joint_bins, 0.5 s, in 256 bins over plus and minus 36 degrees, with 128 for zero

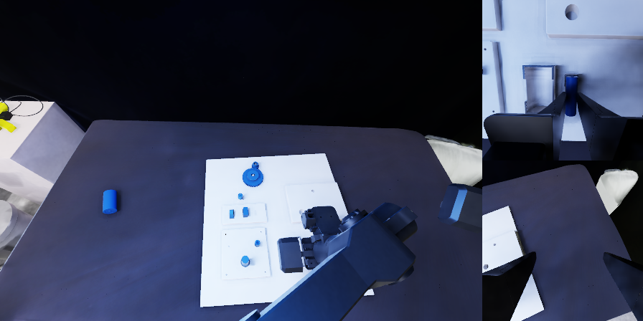R joints -24 76 71 -53 -2 -3, 307 -379 198, 50 -18 -85, -34 -94 0, 85. L joints -58 134 115 -66 -9 -62, 269 -140 41, 17 1 -99, 7 -100 0, 11. Camera 186 22 548, 55 2 -84, 1 -100 -1

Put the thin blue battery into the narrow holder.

128 128 128 128 128 128 255 127 127 121 133 128 127 0
